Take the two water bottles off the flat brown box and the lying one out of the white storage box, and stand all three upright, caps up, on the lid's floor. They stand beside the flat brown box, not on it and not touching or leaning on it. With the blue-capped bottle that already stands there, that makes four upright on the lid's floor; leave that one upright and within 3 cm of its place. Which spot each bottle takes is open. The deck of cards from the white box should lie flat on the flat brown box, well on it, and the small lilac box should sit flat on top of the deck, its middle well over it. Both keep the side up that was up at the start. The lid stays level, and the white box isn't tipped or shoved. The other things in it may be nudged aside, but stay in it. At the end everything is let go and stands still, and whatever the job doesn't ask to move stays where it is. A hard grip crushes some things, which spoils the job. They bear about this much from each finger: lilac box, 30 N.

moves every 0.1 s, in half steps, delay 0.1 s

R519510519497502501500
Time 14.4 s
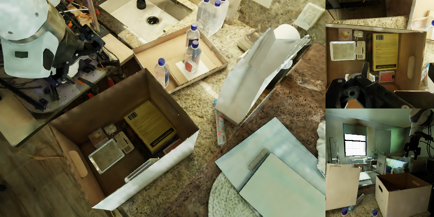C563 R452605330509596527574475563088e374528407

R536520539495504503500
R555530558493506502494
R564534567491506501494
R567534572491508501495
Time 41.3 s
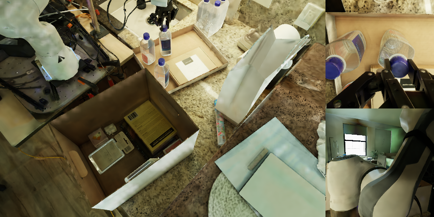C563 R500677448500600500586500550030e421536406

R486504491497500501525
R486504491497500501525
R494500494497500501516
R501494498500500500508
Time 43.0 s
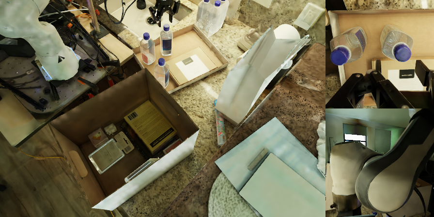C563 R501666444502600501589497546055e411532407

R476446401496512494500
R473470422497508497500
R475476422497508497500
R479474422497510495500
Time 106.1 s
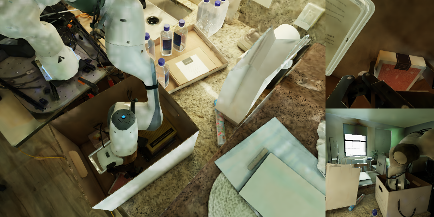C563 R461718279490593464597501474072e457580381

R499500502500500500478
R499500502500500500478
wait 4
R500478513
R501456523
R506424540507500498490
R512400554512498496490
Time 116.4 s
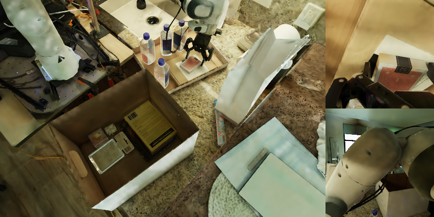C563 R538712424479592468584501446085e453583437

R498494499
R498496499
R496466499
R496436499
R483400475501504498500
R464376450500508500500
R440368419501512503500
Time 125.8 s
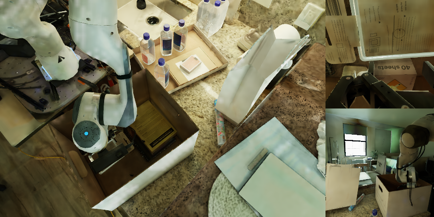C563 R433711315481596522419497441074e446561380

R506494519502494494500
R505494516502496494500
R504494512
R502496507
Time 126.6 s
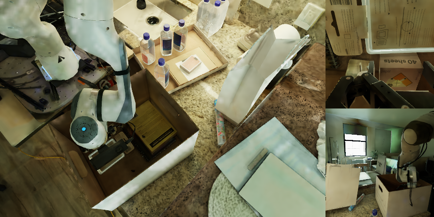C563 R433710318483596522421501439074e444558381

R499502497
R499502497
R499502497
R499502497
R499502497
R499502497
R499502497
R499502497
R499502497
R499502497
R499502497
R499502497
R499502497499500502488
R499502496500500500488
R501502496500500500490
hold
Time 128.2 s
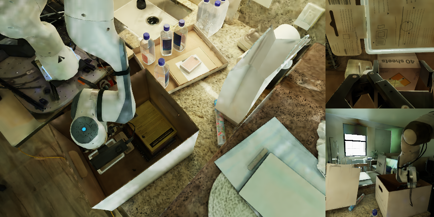C563 R433711318483596522421500439062e445558381

hold
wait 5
R499500502500502500494
R501500503500502500494
R501500503500500500495
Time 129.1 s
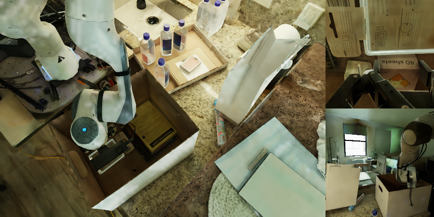C563 R433711318483596522421500439058e445559381

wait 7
R503484503502490501500
R508470503502480501500
R518444502502466501500
R530418499502454501500
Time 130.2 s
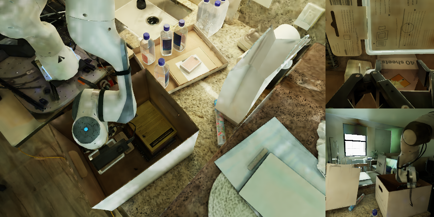C563 R434710318481596521424499436056e445558382

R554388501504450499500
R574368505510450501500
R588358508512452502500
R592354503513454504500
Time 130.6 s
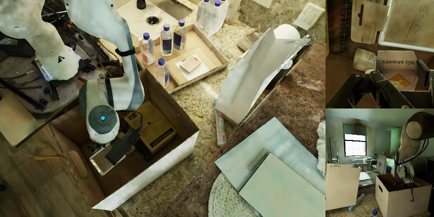C563 R442697317474595516442498418056e441552389

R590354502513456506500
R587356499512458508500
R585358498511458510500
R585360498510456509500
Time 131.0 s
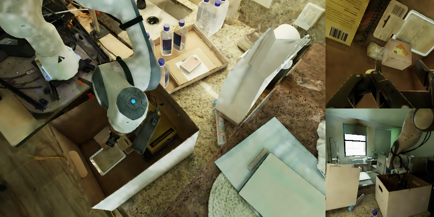C563 R459676317468594514466503406055e435546394

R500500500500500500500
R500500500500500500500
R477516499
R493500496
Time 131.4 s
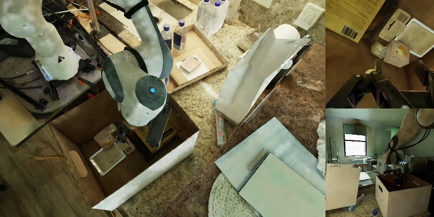C563 R464672317466593514470504405055e434545395

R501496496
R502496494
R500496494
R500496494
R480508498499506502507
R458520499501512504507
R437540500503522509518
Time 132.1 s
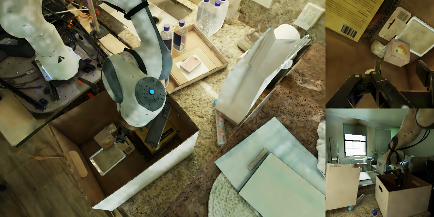C563 R463672318466593515469504405060e434545395

R422554502504532512513
R427558503504532512511
R435568498504536514500
R449570496504536514500
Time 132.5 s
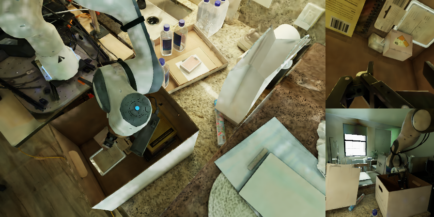C563 R452679317464591521457504410076e437548392

R461560496504532514500
R474556489504530514500
R485548487504528512500
R494540487505524510500
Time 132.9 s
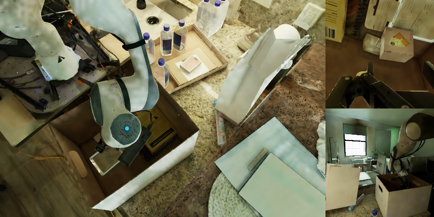C563 R446688316463589528444503417076e443554388

R496534488505522510500
R497526491506520508500
R499518496504514508500e527540490
R501514496504512506500e525536494
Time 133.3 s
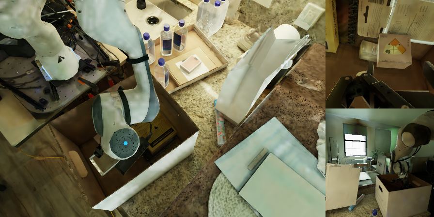C563 R444694314463587533437502423076e447560384

R501512498504512506500
R499512496504512508500
R496512494504514508500
R496510494504514506500
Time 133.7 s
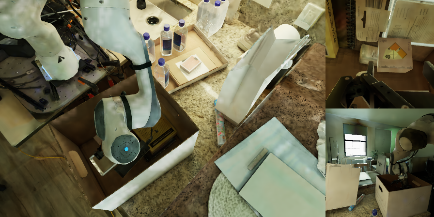C563 R444696314463586534434502425076e449563383

R497506497503510505500
R501502498503508503500e511520497
R503500503503506503500e511516499
R505498504503506503500
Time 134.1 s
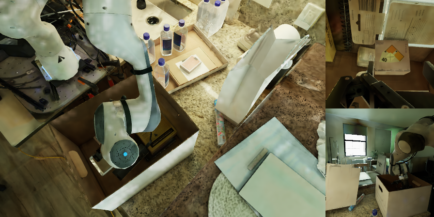C563 R444698313463586536432501427076e451566382

R501496503503506503500
R501494503503506503500
R500494500
R501496498
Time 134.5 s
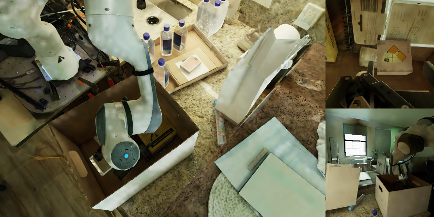C563 R444697313463585537431501428076e451567382

hold
hold
hold
hold
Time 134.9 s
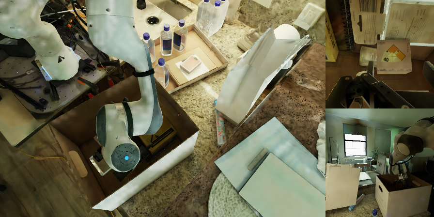C563 R444697313462585538430501429076e452568382

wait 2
R496512505
R492526510499498497500
R487538513
R485542514
R486540510497494497500
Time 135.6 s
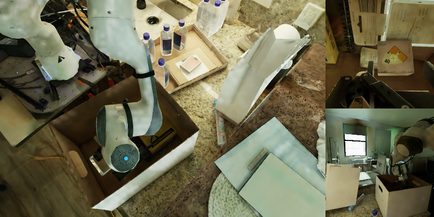C563 R443699314463584539429501430076e452569382

R487536508497494497500e510512509
R489532507497494497500e508510509
R490528505497492495500
R491522503497492497500
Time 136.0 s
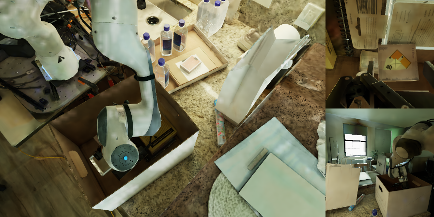C563 R442703316462584539428501430076e454571382

R491522503497492495500
R490524505497492495500
R489526507496492494500
R490522505497494495500
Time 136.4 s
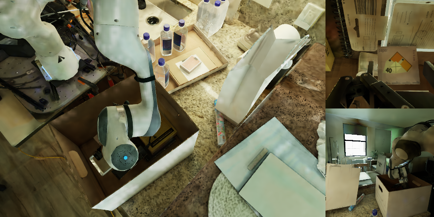C563 R441705317462584539429501430076e454572382

R492518504497494495500
R494514500497494495500
R496512501497492495500
R496510501497492495500
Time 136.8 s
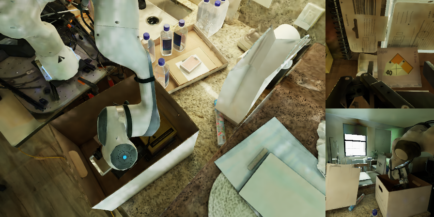C563 R441706317462584539429500430076e455573382

R496510501497492495500
R497508503497494497500
R499504504
hold
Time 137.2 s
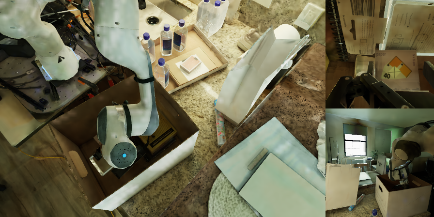C563 R440708317462585537431500428076e455573383

R503496503
R504494501
R504494501
R504494501
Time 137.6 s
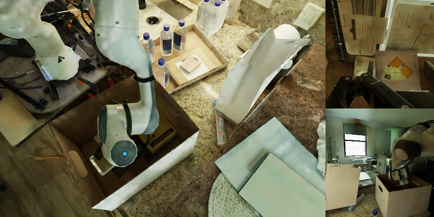C563 R440708317462585536432500427076e455573383

R502496501
hold
hold
hold
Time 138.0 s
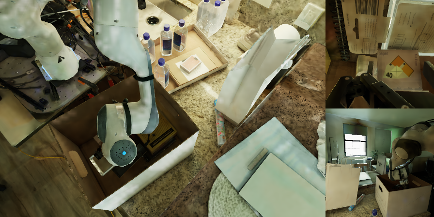C563 R441707317463585536431501427076e454572383

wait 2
R496502499500500500494
R496502501500500500494
R496502501500500500487
R497502501500500500492
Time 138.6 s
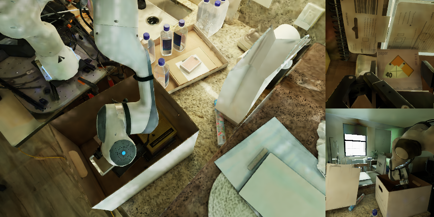C563 R440708317463585536431501427068e454572383

R498502499500500500494
R500502500
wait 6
R500500500500500500495
R500500500500500500495
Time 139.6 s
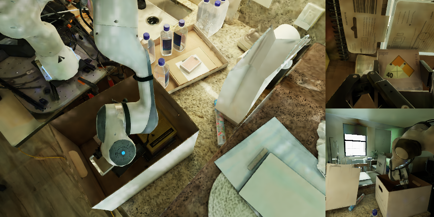C563 R440708317463585536431501428061e454572383

hold
hold
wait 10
R500500500500500500505
R500500500500500500505
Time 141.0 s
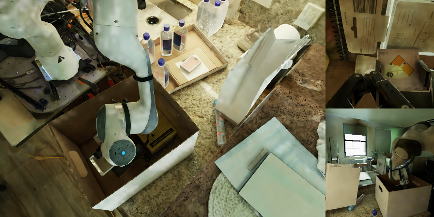C563 R440708317463585536431501428057e454572383

hold
hold
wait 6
R500500500500500500495
R500500500500500500495
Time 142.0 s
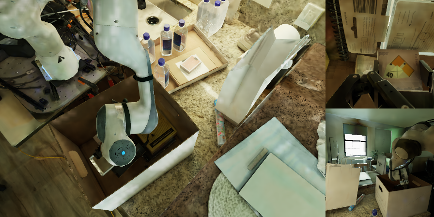C563 R440708317463585536431501428060e454572383

hold
hold
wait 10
R500500500500500500506
R500500500500500500506
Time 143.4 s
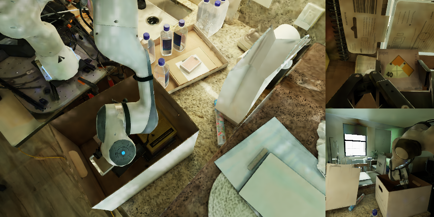C563 R440708317463585536431501428057e454572383

hold
hold
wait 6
R500500500500500500494
R500500500500500500494
